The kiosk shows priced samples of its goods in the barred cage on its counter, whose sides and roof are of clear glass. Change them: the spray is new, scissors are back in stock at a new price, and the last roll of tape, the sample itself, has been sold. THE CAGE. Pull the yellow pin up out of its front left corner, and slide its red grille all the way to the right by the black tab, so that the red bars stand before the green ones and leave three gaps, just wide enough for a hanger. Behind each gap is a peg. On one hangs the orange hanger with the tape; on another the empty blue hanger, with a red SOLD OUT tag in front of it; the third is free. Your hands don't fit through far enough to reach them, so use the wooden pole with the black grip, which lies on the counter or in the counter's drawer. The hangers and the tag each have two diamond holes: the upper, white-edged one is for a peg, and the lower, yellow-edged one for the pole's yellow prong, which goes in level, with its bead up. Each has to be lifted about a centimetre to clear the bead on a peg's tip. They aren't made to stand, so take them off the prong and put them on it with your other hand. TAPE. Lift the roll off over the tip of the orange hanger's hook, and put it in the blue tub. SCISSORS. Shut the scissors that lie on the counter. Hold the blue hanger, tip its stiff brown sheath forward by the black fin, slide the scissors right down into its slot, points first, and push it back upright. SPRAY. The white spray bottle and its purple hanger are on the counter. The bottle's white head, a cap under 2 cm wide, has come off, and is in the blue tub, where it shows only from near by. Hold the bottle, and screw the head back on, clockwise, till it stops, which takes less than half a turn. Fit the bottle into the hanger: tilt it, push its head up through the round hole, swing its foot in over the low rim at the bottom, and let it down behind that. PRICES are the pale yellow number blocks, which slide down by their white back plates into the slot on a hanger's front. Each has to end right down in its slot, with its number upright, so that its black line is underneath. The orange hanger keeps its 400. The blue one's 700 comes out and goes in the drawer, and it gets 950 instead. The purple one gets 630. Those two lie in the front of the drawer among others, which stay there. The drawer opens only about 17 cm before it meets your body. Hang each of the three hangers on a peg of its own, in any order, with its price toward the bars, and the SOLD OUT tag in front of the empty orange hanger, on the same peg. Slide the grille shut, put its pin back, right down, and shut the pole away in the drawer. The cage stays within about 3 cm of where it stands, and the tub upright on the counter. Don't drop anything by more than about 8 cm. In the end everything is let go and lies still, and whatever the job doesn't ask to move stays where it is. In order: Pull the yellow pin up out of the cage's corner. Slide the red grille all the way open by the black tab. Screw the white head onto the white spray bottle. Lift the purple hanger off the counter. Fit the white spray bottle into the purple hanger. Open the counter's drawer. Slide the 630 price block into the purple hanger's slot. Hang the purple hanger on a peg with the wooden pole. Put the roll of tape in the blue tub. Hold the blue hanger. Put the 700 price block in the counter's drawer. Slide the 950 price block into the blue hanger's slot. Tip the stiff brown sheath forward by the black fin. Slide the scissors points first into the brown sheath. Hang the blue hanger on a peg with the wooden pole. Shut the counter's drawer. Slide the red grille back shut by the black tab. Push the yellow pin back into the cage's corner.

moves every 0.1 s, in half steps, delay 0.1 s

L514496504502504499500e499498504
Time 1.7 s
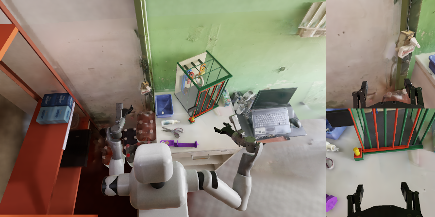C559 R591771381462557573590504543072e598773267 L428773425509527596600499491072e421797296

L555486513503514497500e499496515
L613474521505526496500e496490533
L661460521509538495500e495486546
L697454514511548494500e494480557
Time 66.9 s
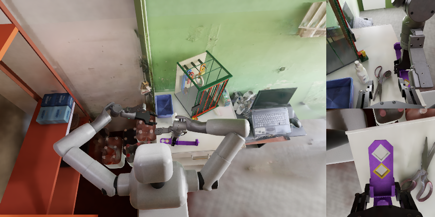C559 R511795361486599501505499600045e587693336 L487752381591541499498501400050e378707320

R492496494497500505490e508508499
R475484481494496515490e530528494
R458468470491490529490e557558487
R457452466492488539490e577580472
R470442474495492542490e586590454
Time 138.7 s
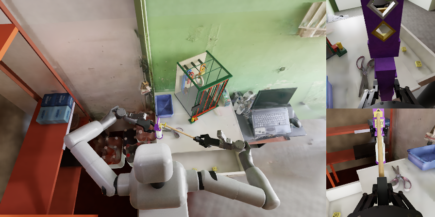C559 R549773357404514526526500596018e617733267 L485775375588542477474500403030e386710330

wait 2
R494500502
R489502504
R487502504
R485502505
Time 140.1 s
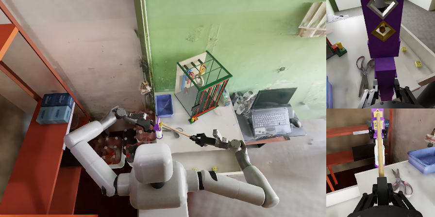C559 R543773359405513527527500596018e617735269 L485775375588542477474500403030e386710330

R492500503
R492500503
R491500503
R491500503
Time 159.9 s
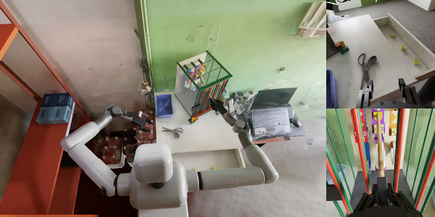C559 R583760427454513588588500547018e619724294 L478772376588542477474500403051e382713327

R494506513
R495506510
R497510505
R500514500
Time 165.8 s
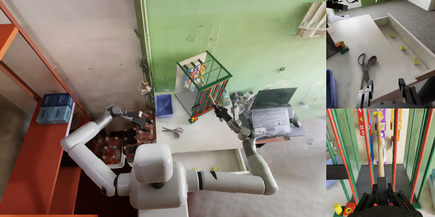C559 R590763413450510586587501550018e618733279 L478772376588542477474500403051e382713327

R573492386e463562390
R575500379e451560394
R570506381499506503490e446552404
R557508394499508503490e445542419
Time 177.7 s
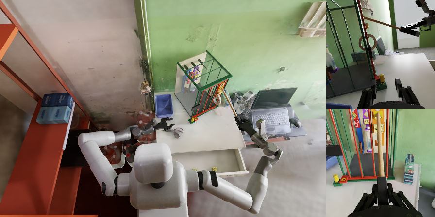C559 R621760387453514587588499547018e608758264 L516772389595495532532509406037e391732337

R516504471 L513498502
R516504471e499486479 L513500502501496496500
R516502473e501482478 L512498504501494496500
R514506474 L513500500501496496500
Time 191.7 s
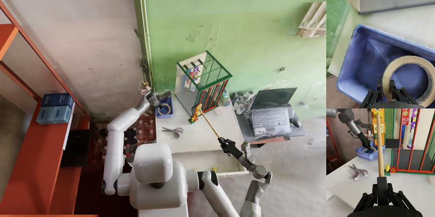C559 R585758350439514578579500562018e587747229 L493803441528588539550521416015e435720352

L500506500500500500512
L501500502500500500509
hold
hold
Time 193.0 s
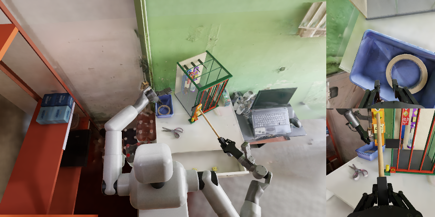C559 R585758350439514578579500562018e587747229 L492787441527588538550521416025e433714351

L502482499
L503496497
L502496499
L502496499
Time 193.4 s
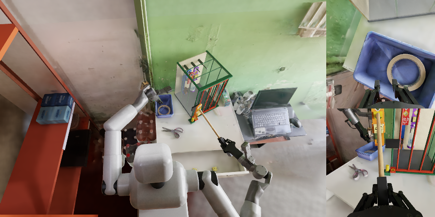C559 R585758350439514578579500562018e587747229 L492786441527588539550521416025e432712350

L502496499
L502496499
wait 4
R511500507
R520500514
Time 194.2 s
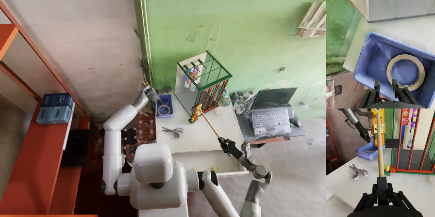C559 R586758350439514578579500561018e588747229 L492785441528588539550521416025e432712350

R518500515501502502490
R515500514
R520500516500502500490
R524500519
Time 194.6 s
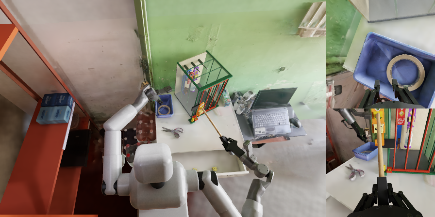C559 R590759353440514579580500560018e591747232 L492785441528588539550521416025e432712350

R524500519500504500490
R524500519
R513500513
R513500514
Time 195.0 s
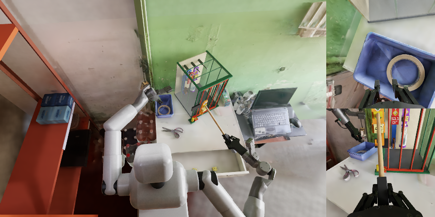C559 R594759356442514580581500559018e594748234 L492785441528588539550521416025e432712350

R518500517500502500490
R524500519
R524500519501504502490
R524500519
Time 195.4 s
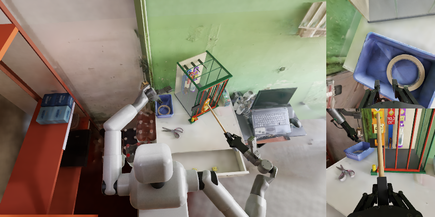C559 R598759360443515581582500558018e596748237 L492785441528588539550521416025e432712350

R524500519500502500490e518488515
R524500519500502500490e520486514
R518502515
R518502515500504500490
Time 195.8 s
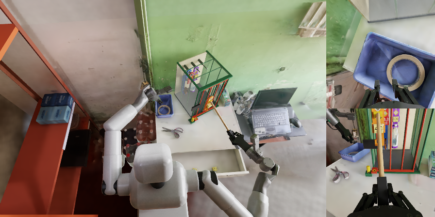C559 R602759363444514582583501556018e600747240 L492785441528588539550521416025e432712350

R521500518
R524500519
R524500519502502499490
R522500520
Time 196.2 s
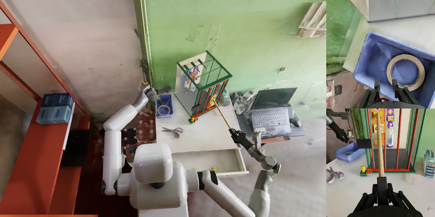C559 R607760367446514583584501554018e603746244 L492785441528588539550521416025e432712350

R522500520500504500490
R522498520e516486516
R524498519500504500490e517486518
R515504514
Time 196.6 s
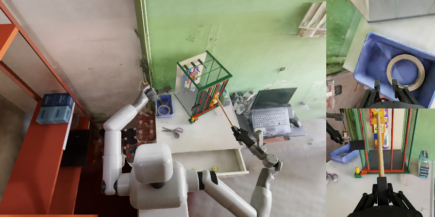C559 R611760370448514585585501552018e605745246 L492785441528588539550521416025e432712350

R515502512
R518500517
R521498518502502499490
R518500517
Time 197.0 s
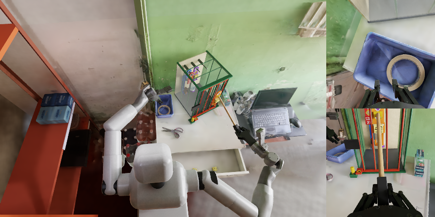C559 R616761374450515585586501551018e607744250 L492785441528588539550521416025e432712350

R516500516500502500490
R514498516
R513498514500502500490
R513498513
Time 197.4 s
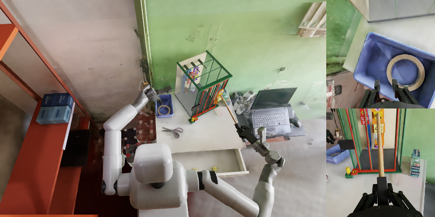C559 R619761376451515586587501549018e609744252 L492785441528588539550521416025e432712350

R510498511
R510498509502502499490
R507498508
R504498507
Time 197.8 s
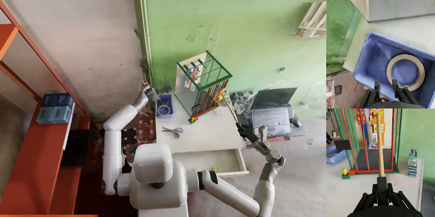C559 R621761378452515587588500548018e610744254 L492785441528588539550521416025e432712350

R504496507e506488506
R506496506e506488506
R508502506
R506500506
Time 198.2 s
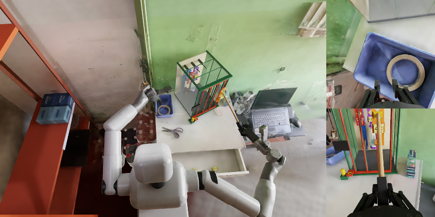C559 R622761379452514587588500548018e611743255 L492785441528588539550521416025e432712350

R504498507500502500490
R505496509
R506496506
R507498508
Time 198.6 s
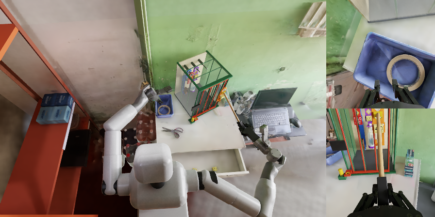C559 R623761380453515587588500547018e611742256 L492785441528588539550521416025e432712350

R507498508
R504498507
R504496507
R502496506
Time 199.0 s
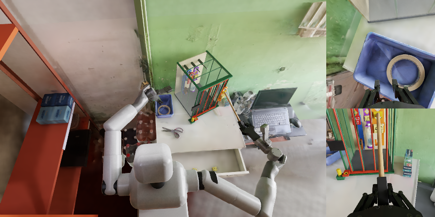C559 R625762381453515587588501547018e612742257 L492785441528588539550521416025e432712350

R499496504
hold
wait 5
R495498510
R490498520502502499490
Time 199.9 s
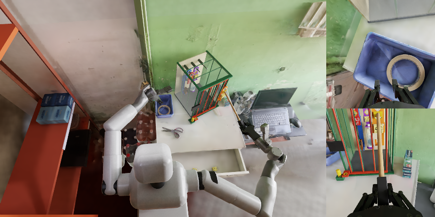C559 R625761382453514587588500547018e612742259 L492785441528588539550521416025e432712350

R486498526
R483498525
R484498527
R487500519
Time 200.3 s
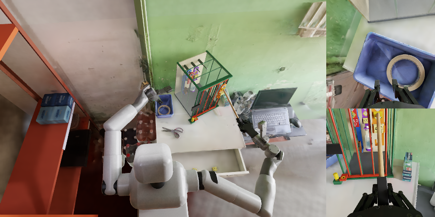C559 R622761388454514588589499546018e613742261 L492785441528588539550521416025e432712350

R486502520
R487502523
R484500527
R484500527
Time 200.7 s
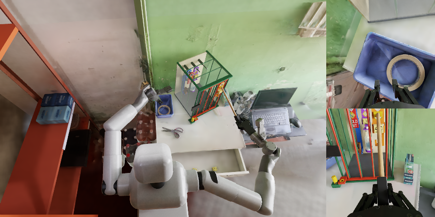C559 R620761391454514588589500546018e614741263 L492785441528588539550521416025e432712350

R486500520
R486500520
R487500523
R484500527
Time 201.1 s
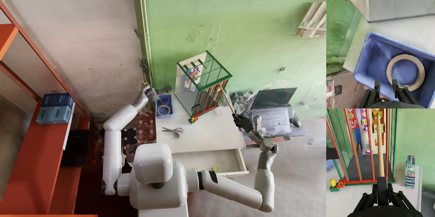C559 R617761396454514588589500546018e615740266 L492785441528588539550521416025e432712350

R484500527
R486500522
R486500522
R487500523
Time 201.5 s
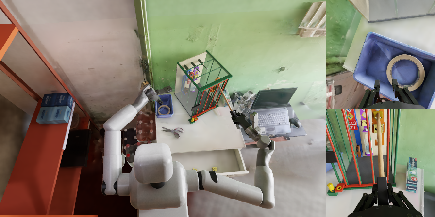C559 R615761401454514588589500546018e617739270 L492785441528588539550521416025e432712350

R486500526
R486500526
R486500526
R486500526
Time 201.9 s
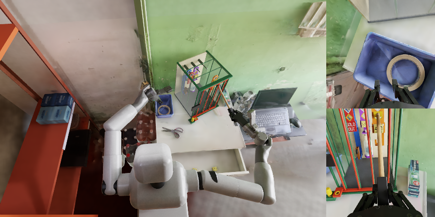C559 R611761407454514588589500547018e618737274 L492785441528588539550521416025e432712350

R491502516
R491502516
R490500520
R489498523
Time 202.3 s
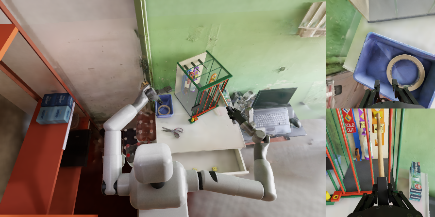C559 R609761411454514588589500547018e618735277 L492785441528588539550521416025e432712350

R490500520
R491502518
R491502516
R492502515
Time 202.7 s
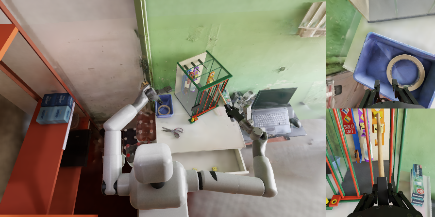C559 R607761414454514588588500547018e619733281 L492785441528588539550521416025e432712350

R494500513
R496500512
R496500512
R496502508
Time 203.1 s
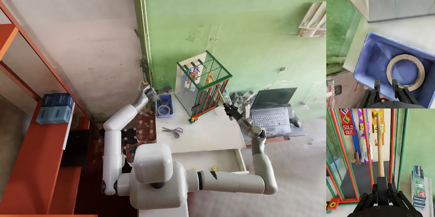C559 R606761417454514588588500547018e619731283 L492785441528588539550521416025e432712350

R497502505
R498500507
R496500508
R496500508
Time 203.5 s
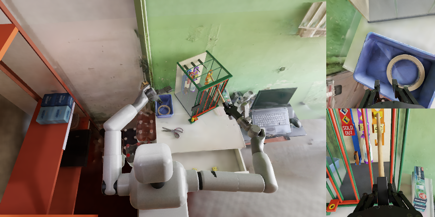C559 R605760418454514588588500547018e619730285 L492785441528588539550521416025e432712350

R496502508
R496502508
R498504507
R498504507
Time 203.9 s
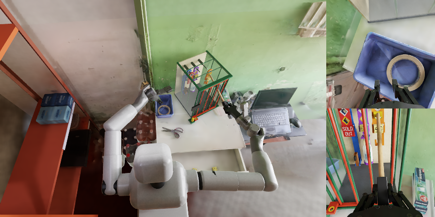C559 R604760420454513588588500547018e619729286 L492785441528588539550521416025e432712350

R498504507
R496504508
R496504508
R497504505
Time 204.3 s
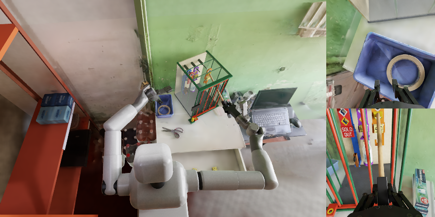C559 R603760421454513588588500547018e619728288 L492785441528588539550521416025e432712350

R501504502
R502504499
R502504499
hold
hold
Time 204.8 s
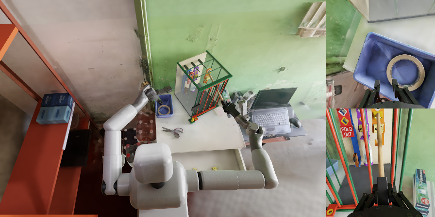C559 R603760422454514588588500547018e619727289 L492785441528588539550521416025e432712350

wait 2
R497502505
R496502512
R492502515
R492502515
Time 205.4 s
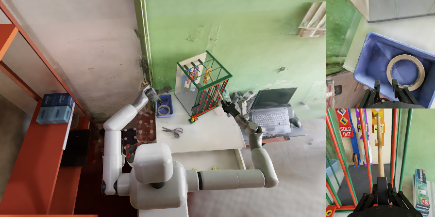C559 R603761424454514588589500546018e619726291 L492785441528588539550521416025e432712350

R492502513
R492502513
R491500516
R491502516
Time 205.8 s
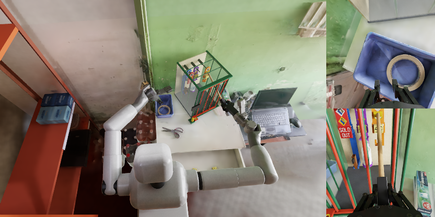C559 R601761426454514588589500546018e619724294 L492785441528588539550521416025e432712350

R491500516
R492502515
R489500518
R486502522
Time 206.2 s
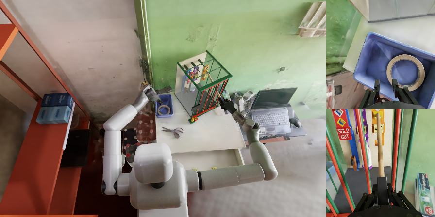C559 R599761430454514588589500546018e618722298 L492785441528588539550521416025e432712350

R490502514
R492502513
R493500517
R489500517
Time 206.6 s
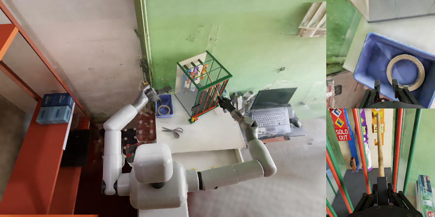C559 R598761433454514588589500546018e617720302 L492785441528588539550521416025e432712350

R491500516
R492500515
R492498513
R494498513
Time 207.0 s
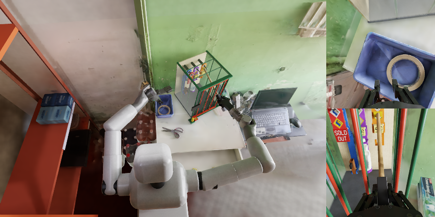C559 R596761436454514588589500547018e616719306 L492785441528588539550521416025e432712350

R496502508
R497506503
R500508500
R500508500
